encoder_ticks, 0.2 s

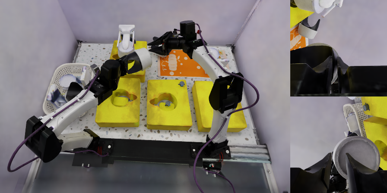R joints 21 115 106 -21 -44 81, 446 18 285, 34 87 -36, -34 -24 -91, 28. L joints -33 67 51 -3 -32 -113, 367 144 282, 96 1 -29, 28 23 93, 9. Camera -165 18 893, 47 3 -88, 4 -100 -1
2285,3356,3252,1815,1549,2971,28,1677,2805,2623,2010,1684,760,9

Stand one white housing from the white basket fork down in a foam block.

2303,3350,3269,1798,1573,2983,27,1677,2805,2623,2009,1684,760,0
